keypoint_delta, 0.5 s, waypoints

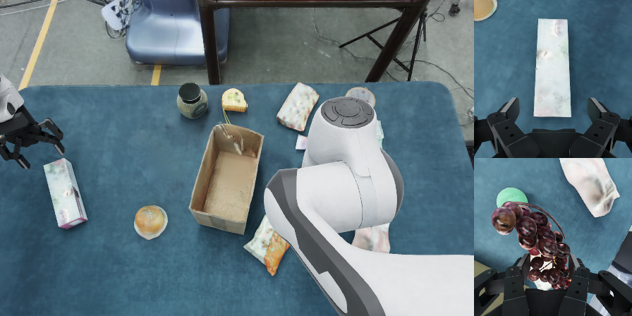R 169 688 169, 7 98 -16, 38 -18 -91, 47. L -517 775 326, 21 87 -45, -90 0 -43, 85. Camera 867, 0 92 39, 100 0 0

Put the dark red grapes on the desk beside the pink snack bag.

R551576467515494465485508537 L500500500496500498504500502
